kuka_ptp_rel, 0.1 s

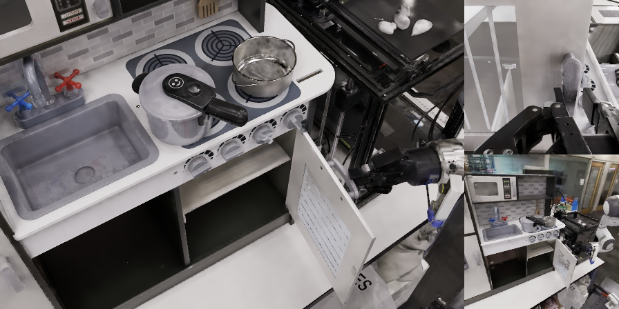R joints -28 40 -22 -124 81 73 -76, 461 -134 396, 52 86 0, -1 0 100, 26. Camera 163 470 1344, 43 -40 -81, -68 -73 0

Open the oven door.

PTP_REL {A1 0.01, A2 -0.02, A3 -0.05, A4 -0.06, A5 0.11, A6 0.08, A7 -0.06}
GRIP(39.6)
